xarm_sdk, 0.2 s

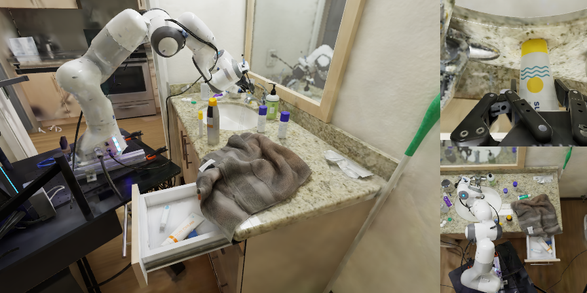R 172 814 75, 7 72 -69, -100 8 -2, 57. Camera 936 -251 461, -59 62 -52, 72 69 0
arm.set_servo_cartesian([172.3, 814.5, 74.7, -178.7, 46.1, -93.9])
arm.set_gripper_position(547)

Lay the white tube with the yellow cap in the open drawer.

arm.set_servo_cartesian([171.0, 816.0, 69.7, -179.8, 46.0, -94.2])
arm.set_gripper_position(148)
